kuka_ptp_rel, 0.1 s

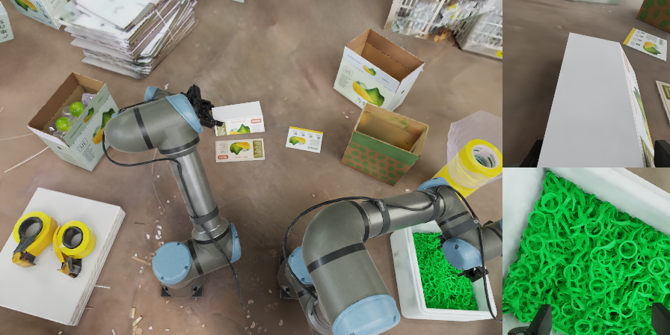R joints -159 -86 -118 -68 91 -6, 26 -639 174, 0 1 -100, -89 -45 0, 87. L joints -67 -131 -95 -72 37 108, 655 105 31, 5 -86 -52, -95 -19 23, 88. Camera -231 -43 1269, 46 1 -89, 1 -100 -1

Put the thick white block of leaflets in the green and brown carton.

R: GRIP(87.5)
L: PTP_REL {A1 -0.08, A2 0.00, A3 -0.02, A4 0.01, A5 0.05, A6 -0.21}
L: GRIP(47.2)
